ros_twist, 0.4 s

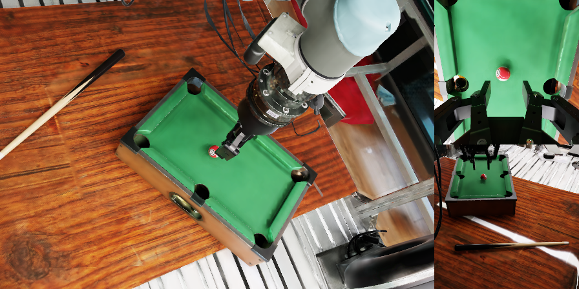R 607 50 116, 0 0 -100, -56 83 0, 48. Camera 794 -357 762, -25 50 -83, 37 84 39

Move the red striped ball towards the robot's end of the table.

twist: {linear: {x: 0.000, y: 0.003, z: 0.000}, angular: {x: 0.00, y: 0.00, z: 0.00}}
gripper: {position: 0.048}
